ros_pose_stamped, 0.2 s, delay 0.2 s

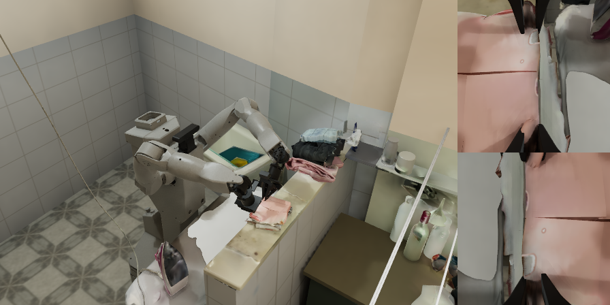R 651 -233 380, 5 41 -91, 100 2 7, 10. L 649 -129 375, 5 -74 -67, -100 0 -7, 10. Base. Camera 1290 -1366 1572, -46 68 -56, 83 56 0
right_pose: {position: {x: 0.6514, y: -0.2329, z: 0.3798}, orientation: {x: -0.679, y: -0.704, z: -0.169, w: 0.124}}
right_gripper: {position: 0.0105}
left_pose: {position: {x: 0.6495, y: -0.1287, z: 0.3748}, orientation: {x: 0.635, y: -0.656, z: 0.311, w: 0.264}}
left_gripper: {position: 0.0095}
base: {forward: 0.0000, left: 0.0000, turn_left: 0.000}

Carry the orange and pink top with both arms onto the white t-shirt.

right_pose: {position: {x: 0.6412, y: -0.2342, z: 0.3677}, orientation: {x: -0.682, y: -0.703, z: -0.154, w: 0.131}}
right_gripper: {position: 0.0000}
left_pose: {position: {x: 0.6407, y: -0.1286, z: 0.3627}, orientation: {x: 0.641, y: -0.653, z: 0.302, w: 0.267}}
left_gripper: {position: 0.0000}
